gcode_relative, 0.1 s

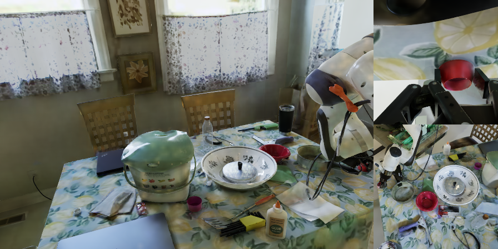R 197 -612 18, -29 -47 -83, 85 -52 -1, 47. Camera 160 554 629, 64 -68 -37, -75 -66 -7

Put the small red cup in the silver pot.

G91 G1 X2.8 Y3.0 Z4.0 A0.0 B0.0 C0.0 S6.8
